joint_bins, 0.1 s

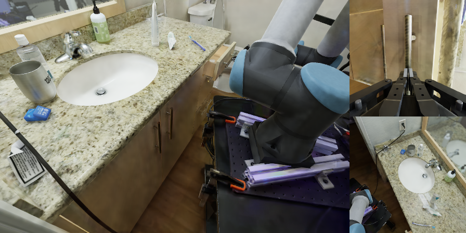R joints -301 -48 120 -146 -26 161, 59 -585 -73, 83 -36 -43, 39 -17 90, 1. Camera 297 349 372, 7 -69 -72, -99 -13 4

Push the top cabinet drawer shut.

130 129 128 123 128 132 0
